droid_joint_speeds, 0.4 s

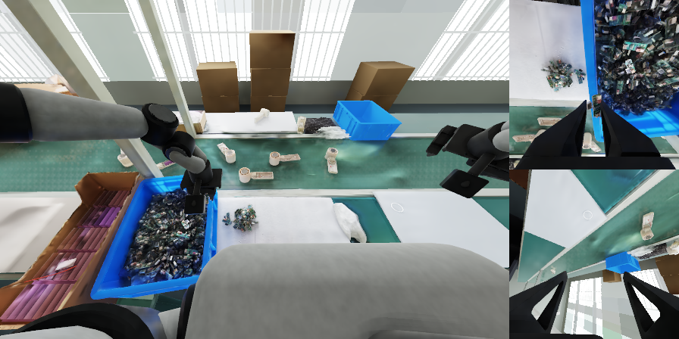R joints 59 76 113 -127 2 -47 -99, 337 -429 298, 42 -41 -81, 71 71 0, 89. L joints -93 66 -100 -111 -31 -44 -51, 332 204 153, -5 3 -100, -7 100 3, 22. Torso joints 608. Base. Camera 64 61 553, 69 0 -72, 0 -100 0

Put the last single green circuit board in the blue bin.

[0.00, 0.00, 0.00, 0.00, 0.00, 0.00, 0.00, 0.01, 0.06, 0.19, 0.00, 0.25, 0.03, 0.07, 0.10, 0.82, 0.000, 0.000, 0.000, 0.000]
